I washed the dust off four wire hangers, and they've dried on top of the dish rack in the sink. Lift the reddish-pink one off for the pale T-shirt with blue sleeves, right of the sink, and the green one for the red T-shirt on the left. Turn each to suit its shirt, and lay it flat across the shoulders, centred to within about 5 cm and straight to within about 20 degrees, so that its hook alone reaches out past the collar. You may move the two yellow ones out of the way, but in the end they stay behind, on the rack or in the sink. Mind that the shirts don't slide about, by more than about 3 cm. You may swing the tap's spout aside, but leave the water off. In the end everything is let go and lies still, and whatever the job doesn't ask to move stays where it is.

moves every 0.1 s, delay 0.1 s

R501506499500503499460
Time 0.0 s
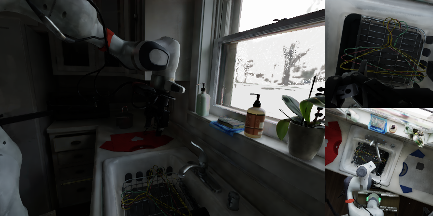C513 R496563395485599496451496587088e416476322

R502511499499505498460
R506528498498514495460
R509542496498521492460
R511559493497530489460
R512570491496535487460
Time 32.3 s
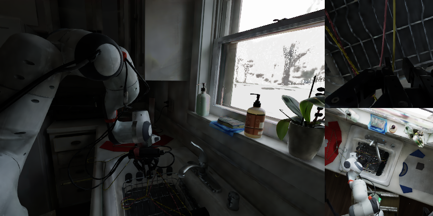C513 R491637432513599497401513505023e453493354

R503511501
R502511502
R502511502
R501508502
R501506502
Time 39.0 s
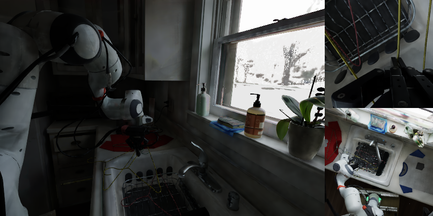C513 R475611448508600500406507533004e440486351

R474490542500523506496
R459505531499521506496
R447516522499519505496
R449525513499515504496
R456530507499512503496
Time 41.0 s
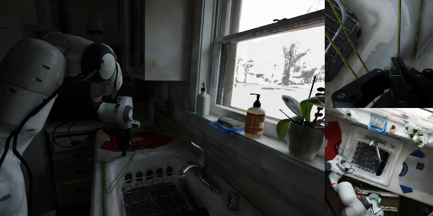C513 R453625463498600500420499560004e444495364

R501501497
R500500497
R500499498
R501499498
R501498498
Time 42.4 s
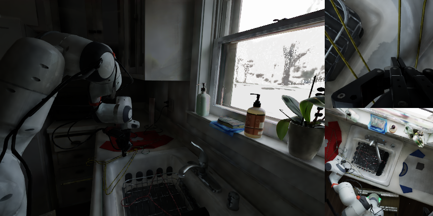C513 R453625462500600500420500560004e443494364

hold
R500500500500500500519
R500500500500500500519
R500499500500500500518
R500499500500500500508
R500494500
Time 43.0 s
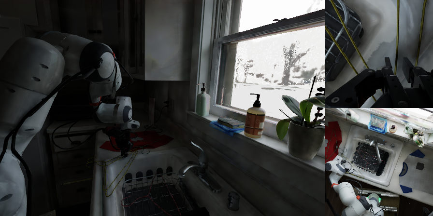C513 R453625462500600500420500560023e443494364

R500489499
R507481490500497500500
R513475481499494500500
R527479462497489499500
R538484446495484499500
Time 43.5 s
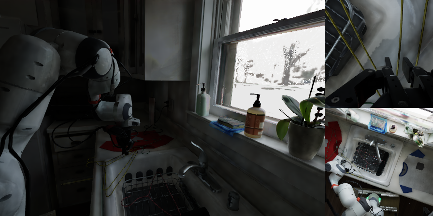C513 R456620461502600501419501558023e442492361

R546491434494481499500
R548496428493479499500
R548500427493478499500
R547503428494478499500
R546513432495478499500
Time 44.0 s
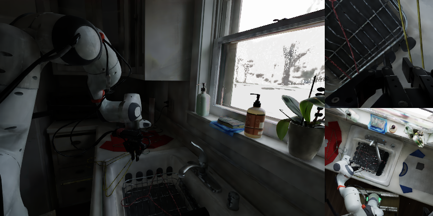C513 R475618438506600494408508539023e440486350

R546522436496478499500
R540532447496480499500
R534540457497483499500
R523542473498487500500
R515543485500490501500
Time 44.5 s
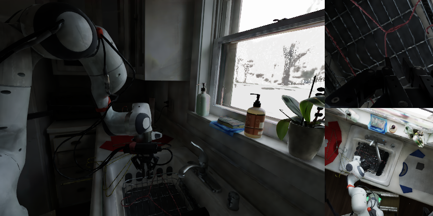C513 R492628413511599488402513517023e442485345

R508536496501493502500
R505528502501495502500
R503518505501497502500
R503511507
R503506509
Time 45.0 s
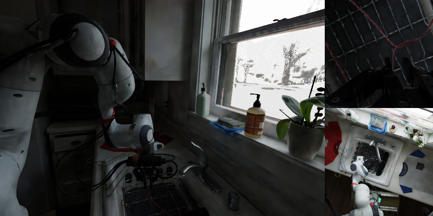C513 R493637410510599488402512513023e448487347

R504505509
R504505509
R504505509
R504505508
R503505506
R502503504
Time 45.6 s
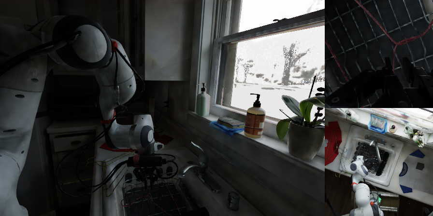C513 R493637411511599489401512512023e449488348

R501502502
hold
hold
R500498498
R500498498
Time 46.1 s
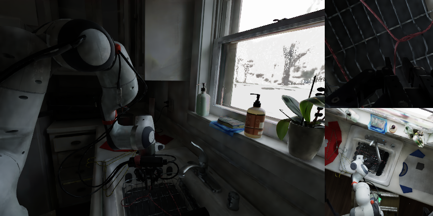C513 R494638412510599490401511512023e450489349

R500498498
R499498499
R499498499
R499498499
R499498499
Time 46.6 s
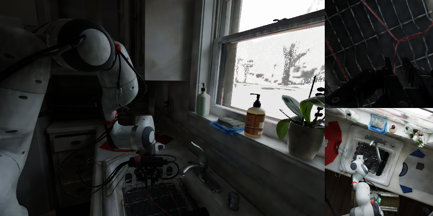C513 R494638412510599490401511511023e451489348

R499498498
R499498498
R499498498
R499499498
R499499498
R499500498
R499500498
R499500498
R499500498
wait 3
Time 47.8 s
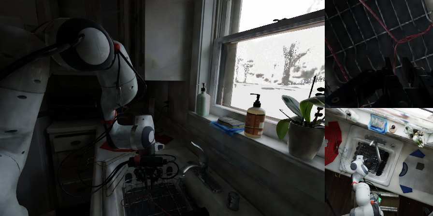C513 R494638412510599490401511511023e450489348

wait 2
R500503499
R500506498500500499500
R500509498
R501512498
R501513500501500498500
R501515502
R501516504
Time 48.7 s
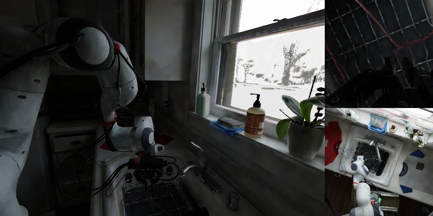C513 R494639410511599489401512510023e450489348

R500514505
R500513506
R501512506
R501510507
R501509507
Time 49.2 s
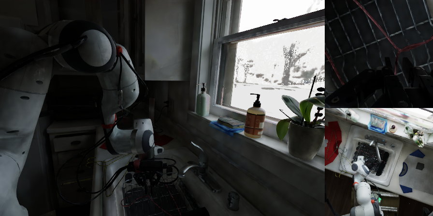C513 R494642409511599489401512509023e451490349

R501508507
R501508507
R501508507
R501507507
R502505506
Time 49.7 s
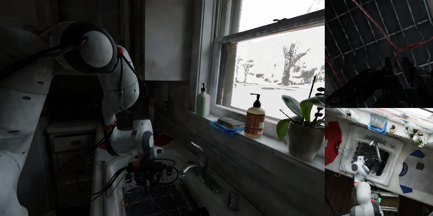C513 R493643410512599490401513510023e452490349

R503503505
R503501503
R502500501
hold
hold
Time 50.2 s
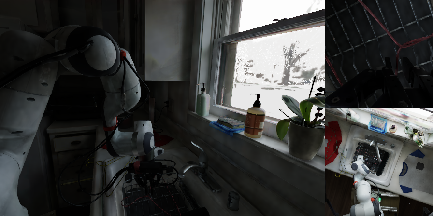C513 R494644411512599490401513511023e453492351

R499499499
R499499499
R499499499
R499499499
R499499499
R499499499
R499499499
R499499499
R499499498
R499499498
R499499498
R499499498
R499499498
R499499498500500500477
R499499498500500500477
R500499499500500500480
R500499499500500500490
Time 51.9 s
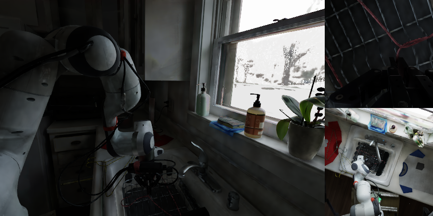C513 R494644411512599490401513511004e453492351

hold
hold
R500495499
R500491500
R500480500
R500471499
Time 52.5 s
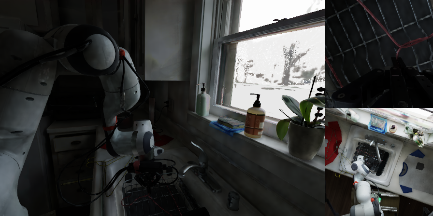C513 R494642411513599490402514511004e451490349

R499457498
R499447496
R498443496
R497443495
R496455494
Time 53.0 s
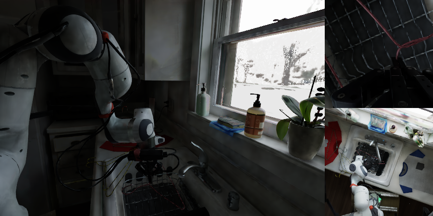C513 R495628412513599491402514512004e443485344

R496468494
R496483495
R497494496500499503496
R497499498500499503496
R498501499500499504496
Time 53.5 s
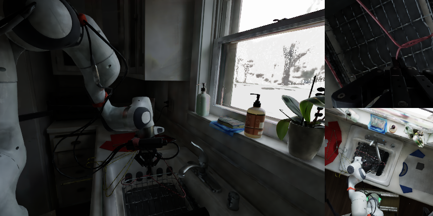C513 R494617411515598490402516512004e435480340

R498501501500499503496
R498500502500499503496
R498500502
R499500502
R500499502
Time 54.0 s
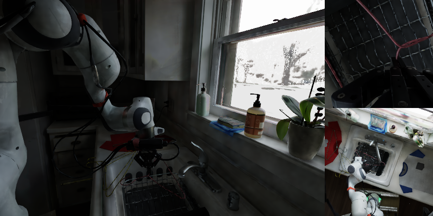C513 R494618410512599490402513511004e435480340

R502499502
R502499502
R502499502
R501500502
hold
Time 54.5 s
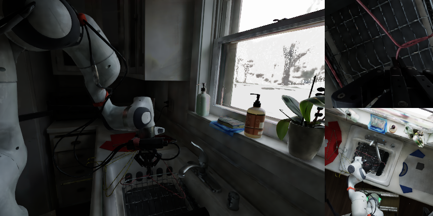C513 R494617411512599490401513511004e435480340

hold
hold
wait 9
R499500494501503500496
R499500488501506500496
R497500470503514500496
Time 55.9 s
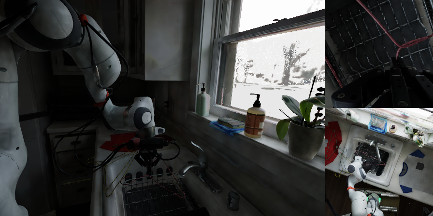C513 R494617411511599490401512512004e435480340

R495499452504522499496
R496498430506532498496
R497495416507538496496
R504493408508542495496
R510492406508543495496
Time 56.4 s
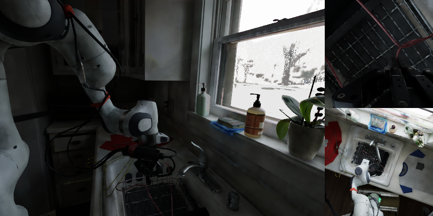C513 R494619390504600491412508547004e429478334

R521492410507542495496
R529493415507541496496
R540495424506538497496
R549497432506535498496
R556499438506532498496
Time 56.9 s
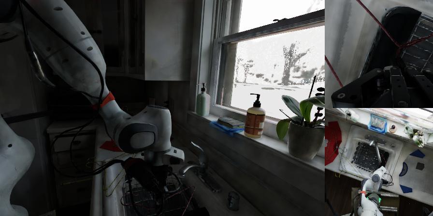C513 R506617359502600496445505583004e423476326

R563500444505530499496
R567502446505528500496
R568504447504526502496
R567506444503523504496
R565506442503521505496
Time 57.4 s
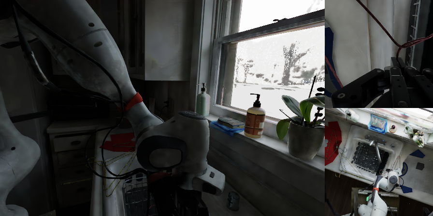C513 R528615336502600501476499597004e435478323

R562507442503517505496
R559508442503514504496
R551514449503511504496
R544519456502508503496
R530524471501505503496
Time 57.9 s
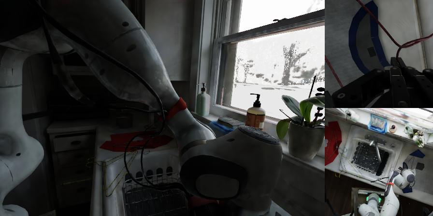C513 R546617317499600505494495600004e450483320

R519527483501503502496
R510524492
R506519496
R505514496
R505511496
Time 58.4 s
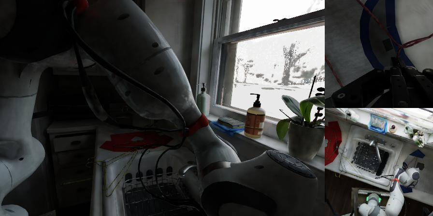C513 R551625312495600506498494600004e460489319

R505509496
R505508496
R505506496
R505504496
R505502496
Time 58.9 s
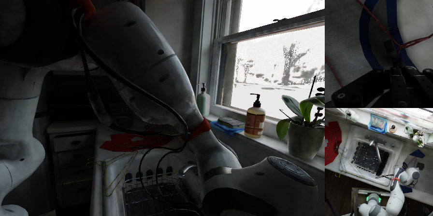C513 R551628312495600506498494600004e462490319

R505502496
R503501496
R501501497
R499501497
R499501498
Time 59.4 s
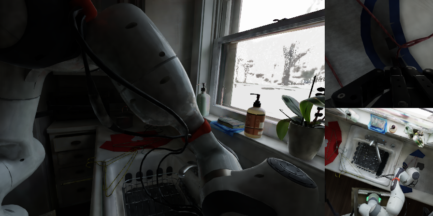C513 R552628311497600506498494600004e462491318

R498500499
hold
R498500501
R498500501
R498500501
R498500501
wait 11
R500498500500500500514
R499498500500500500511
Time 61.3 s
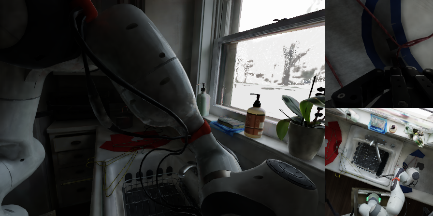C513 R552629311497600506497494600005e462491318

R499498500500500500510
R499498500
R499493500
R499488500
R493473507500498500500
